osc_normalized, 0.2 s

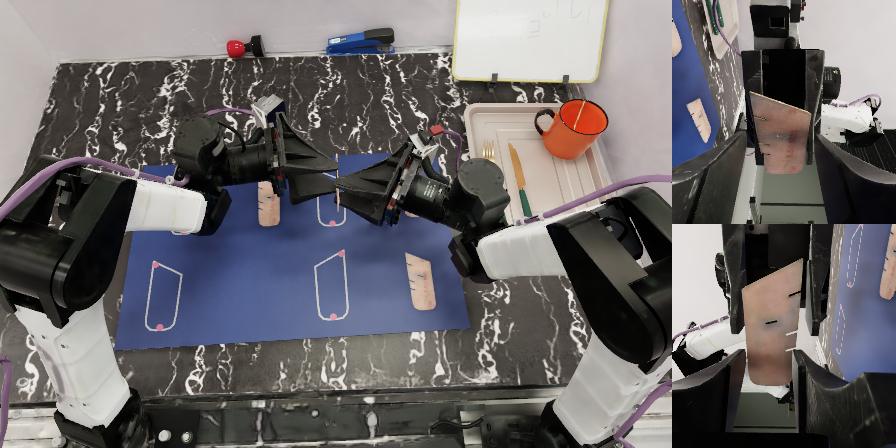R 335 -4 151, 41 91 0, -2 1 -100, 38. L 362 21 150, 18 -98 -1, 2 0 100, 52. Camera 2 -1 702, 44 2 -90, 2 -100 -1

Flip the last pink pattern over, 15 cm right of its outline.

[-0.006, -0.006, -0.006, 0.000, 0.000, 0.000, 0.26, 0.000, 0.000, 0.000, 0.000, 0.000, 0.000, -0.32]
